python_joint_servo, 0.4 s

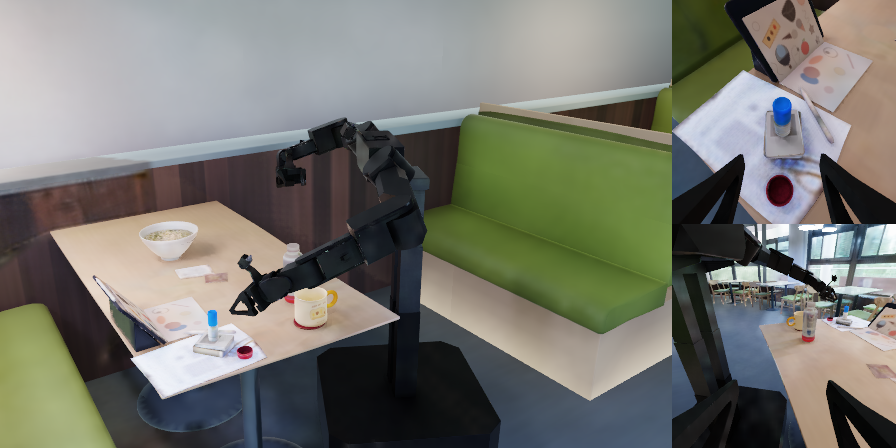R joints -51 80 68 -94 -7 74 -75, 374 -318 228, -16 99 -2, 99 16 0, 71. L joints 47 -83 -69 76 77 -30 -8, 559 515 148, 75 -34 -56, -41 -91 0, 60. Torso joints 100. Base. Camera 473 1933 879, -11 -93 -34, -99 11 0
right.servo_j([-0.894, 1.397, 1.192, -1.635, -0.118, 1.284, -1.309])
right.gripper.move(0.071)
left.servo_j([0.820, -1.445, -1.204, 1.320, 1.341, -0.520, -0.143])
left.gripper.move(0.060)
torso.move(0.100)
base.move(0.000, 0.000, 0.000)

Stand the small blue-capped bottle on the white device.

finish()
